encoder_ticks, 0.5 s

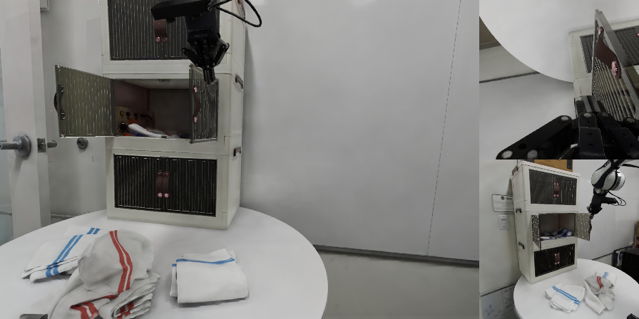R joints -4 5 -11 -110 5 139 -6, 662 -170 482, 41 -8 -91, 21 98 1, 2. Camera 47 -354 347, 98 16 -12, 16 -99 3
1998,2105,1923,801,2106,3628,1980,2

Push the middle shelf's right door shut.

2034,2059,1956,735,2086,3681,2000,2
